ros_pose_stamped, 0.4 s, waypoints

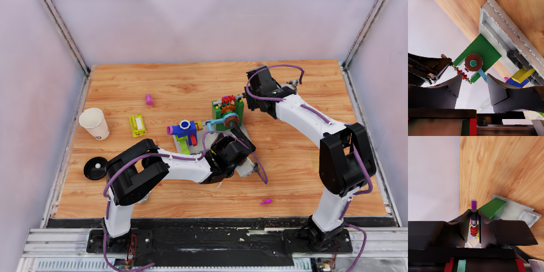R 459 -120 165, 73 -6 -68, -68 -21 -71, 18. L 344 -47 112, 84 -25 -48, -20 68 -71, 63. Camera -179 3 955, 51 4 -86, 1 -100 -4
right_pose: {position: {x: 0.4592, y: -0.1205, z: 0.1648}, orientation: {x: -0.705, y: 0.586, z: -0.328, w: 0.228}}
right_gripper: {position: 0.0180}
left_pose: {position: {x: 0.3435, y: -0.0469, z: 0.1121}, orientation: {x: -0.275, y: 0.815, z: -0.294, w: 0.417}}
left_gripper: {position: 0.0634}

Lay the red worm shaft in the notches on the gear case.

right_pose: {position: {x: 0.4580, y: -0.1196, z: 0.1631}, orientation: {x: -0.705, y: 0.586, z: -0.327, w: 0.228}}
right_gripper: {position: 0.0000}
left_gripper: {position: 0.0635}
